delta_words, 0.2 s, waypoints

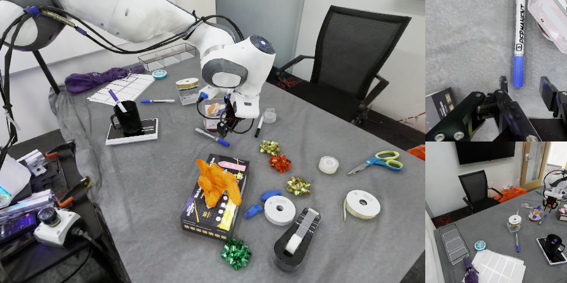R 23 538 645, -25 95 20, 64 1 77, 43. Camera 604, -3 67 74, 100 5 0

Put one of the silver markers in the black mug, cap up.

R left 4 down 22 away 6 tipaway 0 open 1
